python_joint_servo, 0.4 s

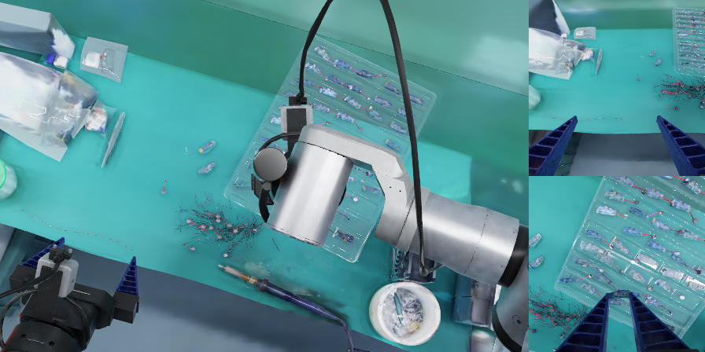R joints -68 -33 71 -93 -55 76 -22, 380 -39 49, 23 7 -97, 16 -99 -4, 27. L joints 49 17 -11 -141 9 29 93, 244 228 89, 80 -10 -59, -14 -99 -2, 103. Camera 197 -15 1016, 19 2 -98, 12 -99 0
right.servo_j([-1.184, -0.576, 1.232, -1.630, -0.958, 1.332, -0.385])
right.gripper.move(0.027)
left.servo_j([0.858, 0.305, -0.190, -2.467, 0.165, 0.509, 1.619])
left.gripper.move(0.103)

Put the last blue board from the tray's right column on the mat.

right.servo_j([-1.239, -0.449, 1.269, -1.535, -0.920, 1.268, -0.521])
right.gripper.move(0.000)
